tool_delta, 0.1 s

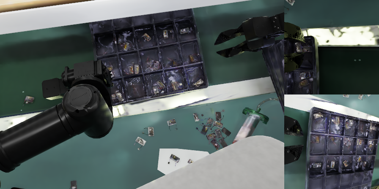R 241 708 411, -52 84 17, -25 -34 91, 20. L -107 782 274, 7 99 15, -16 -14 98, 21. Camera 861, 0 94 34, 100 0 0

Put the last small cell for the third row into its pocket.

R500500500500500500499 L500502506500500500501
